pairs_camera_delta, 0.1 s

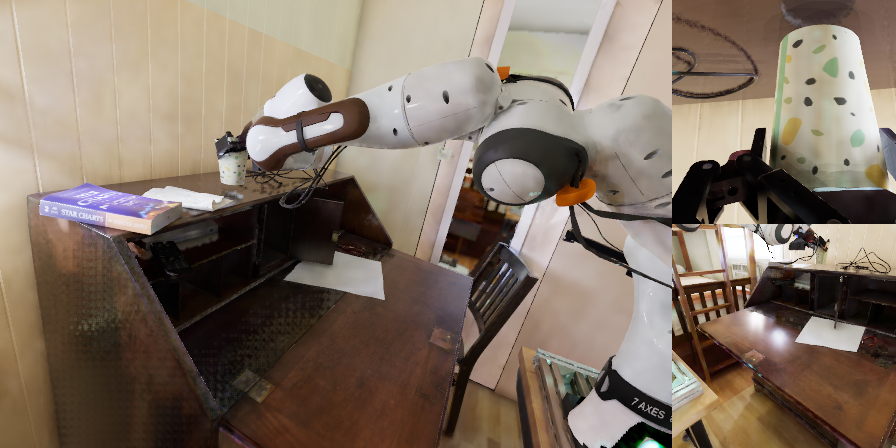R -271 -180 862, -69 25 68, -66 16 -73, 81. Camera 505, 17 -93 -33

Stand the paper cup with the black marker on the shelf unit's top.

position x=-11 y=+24 z=+4 rotation rx=-0.7 ry=+0.2 rz=-0.1 grip=+1
